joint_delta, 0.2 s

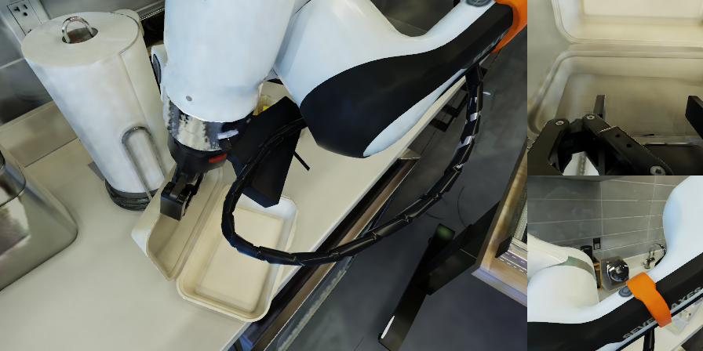R joints 31 44 26 -78 -37 128 48, 535 589 168, 30 8 -95, -35 94 -3, 76. Camera 284 728 555, 38 -46 -80, -78 -63 0

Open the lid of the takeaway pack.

R496510510524519487488499
